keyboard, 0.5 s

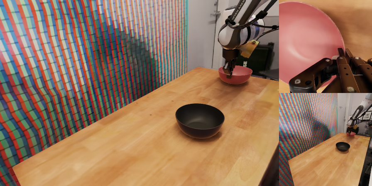R 444 386 926, 14 98 16, -65 22 -72, 4. Camera 450, -4 43 90, 100 9 0

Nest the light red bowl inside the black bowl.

> a49 r51 s61 x4
